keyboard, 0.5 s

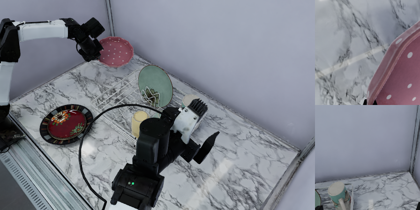R 103 483 388, 67 14 73, 71 16 -69, 93. L -294 737 1001, 13 88 45, 82 -36 45, 3. Camera 865, 0 73 68, 100 0 0

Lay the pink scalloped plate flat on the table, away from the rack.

L> d4 f58 w21 k10 q12 l6 x3
